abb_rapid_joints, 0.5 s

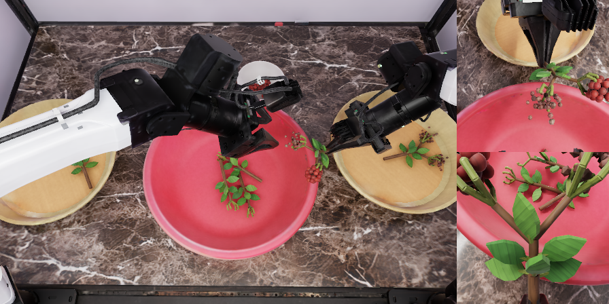R joints 17 107 79 -64 -46 -104, 293 -198 117, -21 69 -69, 90 41 14, 6. L joints -53 111 98 -31 19 18, 280 -60 205, 14 -74 -66, -98 -19 1, 47. Camera -2 2 706, 44 1 -90, 1 -100 -1
T_ROB_R: MoveAbsJ [17.3,106.6,78.7,-63.9,-45.6,-104.0], vmax, fine, tool0;
T_ROB_R: g_MoveTo 5.9;
T_ROB_L: MoveAbsJ [-53.0,110.9,98.3,-31.1,19.2,18.1], vmax, fine, tool0;
T_ROB_L: g_MoveTo 46.7;

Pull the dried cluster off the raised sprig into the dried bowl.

T_ROB_R: MoveAbsJ [18.5,109.2,80.7,-66.9,-49.8,-109.1], vmax, fine, tool0;
T_ROB_R: g_MoveTo 0.0;
T_ROB_L: MoveAbsJ [-53.5,113.1,101.6,-34.2,23.1,21.7], vmax, fine, tool0;
T_ROB_L: g_MoveTo 47.7;
